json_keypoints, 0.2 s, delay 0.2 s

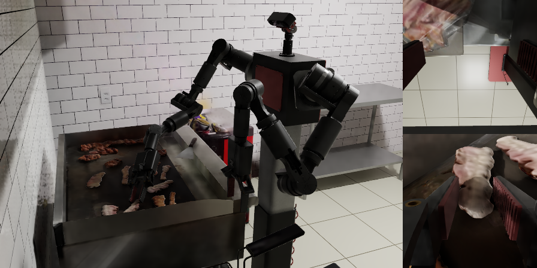R 642 145 35, 42 78 -47, 77 -57 -28, 35. L 376 464 135, 2 -1 -100, 1 -100 1, 86. Camera 845 1408 756, -32 -88 -34, -94 35 0
{"right": {"points": [592.1, 51.2, 90.7, 620.7, 160.7, 42.4, 663.1, 129.2, 27.3]}, "left": {"points": [374.0, 464.7, 255.3, 376.5, 411.1, 135.8, 375.7, 516.7, 135.0]}}

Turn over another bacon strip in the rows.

{"right": {"points": [594.4, 53.9, 122.3, 637.9, 164.9, 92.8, 648.2, 137.1, 49.7]}, "left": {"points": [372.3, 463.8, 253.6, 375.0, 409.9, 134.1, 374.1, 515.5, 133.1]}}
